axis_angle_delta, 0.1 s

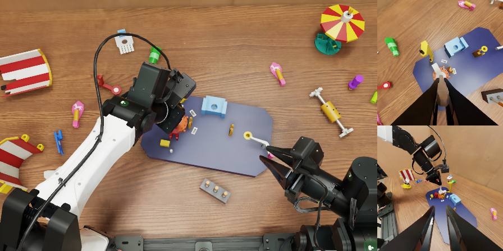R 184 -127 255, 61 73 -30, 76 -65 -2, 21. L 337 66 139, 39 -35 -85, -67 -74 0, 10. Camera 30 36 886, 33 -1 -94, -2 -100 0

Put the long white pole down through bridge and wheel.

right position: 0.0 0.0 0.0; rotation: -1.00 0.02 0.04 0.1; gripper: 2.2
left position: 0.0 0.2 -1.1; rotation: 0.29 0.85 -0.44 0.7; gripper: 0.0
